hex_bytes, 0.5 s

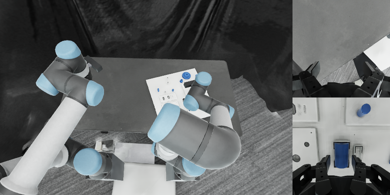R 267 984 457, 0 100 -1, 96 1 27, 44. L -290 736 427, -1 100 1, 75 1 -66, 85. Camera 1046, -2 89 46, 100 2 0

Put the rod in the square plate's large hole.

8298167F88008008007A7800800800800800800003
